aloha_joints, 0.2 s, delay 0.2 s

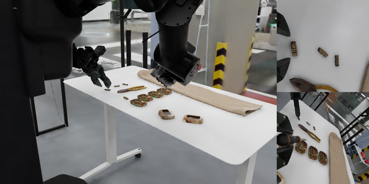R joints 147 -81 -101 -126 -94 -8 25, 336 -220 176, 50 77 -40, 49 -63 -60, 26. L joints -16 55 -62 -128 87 -1 81, 348 204 25, 54 20 -82, 34 -94 0, 47. Camera -428 -941 500, 63 70 -35, 74 -67 0
[-0.275, 0.960, -1.080, -2.234, 1.527, -0.018, 1.409, 0.49, 2.560, -1.413, -1.763, -2.192, -1.643, -0.145, 0.438, 0.27]

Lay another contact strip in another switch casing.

[-0.289, 0.942, -1.079, -2.185, 1.533, -0.008, 1.374, 0.50, 2.560, -1.413, -1.763, -2.192, -1.643, -0.145, 0.438, 0.00]
